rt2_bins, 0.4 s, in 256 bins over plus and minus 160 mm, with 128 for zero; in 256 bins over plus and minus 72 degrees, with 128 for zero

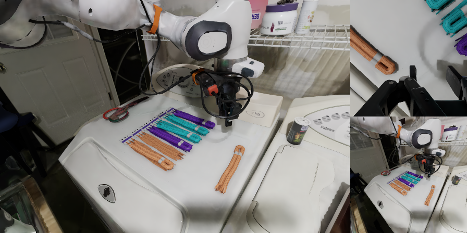R 654 -278 85, 0 -2 -100, 61 79 -2, 48. Camera 194 -488 446, 59 58 -57, 66 -75 -8

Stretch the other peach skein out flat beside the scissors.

0 119 108 125 128 127 48 112
